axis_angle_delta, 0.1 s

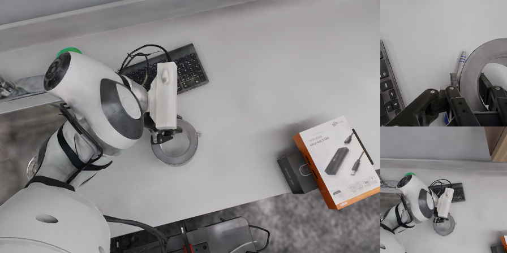R 485 -164 85, -13 -48 -87, -97 26 0, 27. Camera 294 -150 758, 25 -7 -97, -26 -97 0

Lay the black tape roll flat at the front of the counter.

position: -1.4 3.2 0.0; rotation: 0.40 -0.04 -0.92 0.2; gripper: 0.0
